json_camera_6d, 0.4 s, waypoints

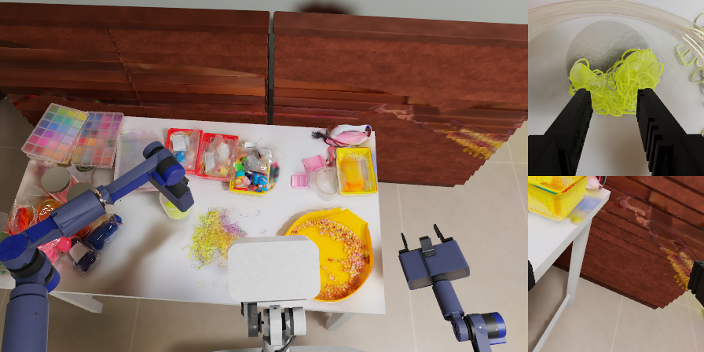R 427 158 1165, -4 -66 75, 93 -30 -21, 82. L -259 71 1243, -1 45 89, 73 61 -30, 24. Camera 1216, 0 -44 -90
{"right": {"position": [0.427, 0.158, 1.165], "rotation": [-0.360, -0.691, -0.627, 0.932, -0.297, -0.208], "gripper": 0.082}, "left": {"position": [-0.259, 0.071, 1.243], "rotation": [0.685, -0.647, 0.335, 0.729, 0.615, -0.301], "gripper": 0.024}}

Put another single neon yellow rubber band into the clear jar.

{"right": {"position": [0.427, 0.158, 1.165], "rotation": [-0.359, -0.691, -0.627, 0.933, -0.296, -0.207], "gripper": 0.082}, "left": {"position": [-0.247, 0.059, 1.145], "rotation": [0.686, -0.651, 0.324, 0.728, 0.616, -0.303], "gripper": 0.029}}
